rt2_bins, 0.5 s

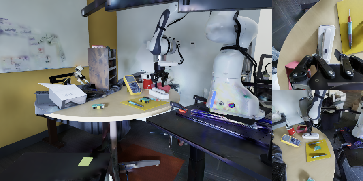R 500 -101 77, 0 0 -100, 18 98 0, 54. Camera -335 761 304, 77 -60 -21, -62 -79 -1

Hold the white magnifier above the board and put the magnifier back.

0 128 128 119 128 128 128 98
